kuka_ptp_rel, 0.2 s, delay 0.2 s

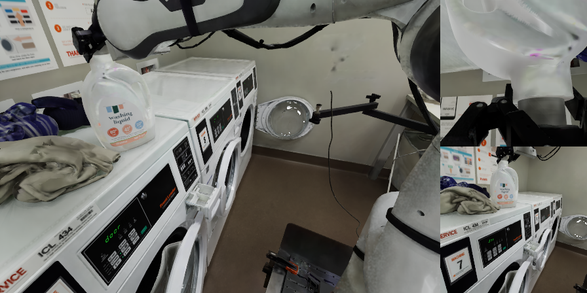R joints -8 -2 5 -100 -10 151 13, 728 -50 264, 78 -14 -61, 17 99 0, 56. Camera 189 318 349, 39 -75 -53, -89 -46 0

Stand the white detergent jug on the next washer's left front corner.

PTP_REL {A1 0.19, A2 0.67, A3 0.01, A4 4.74, A5 0.63, A6 -4.29, A7 -0.88}
GRIP(16.2)
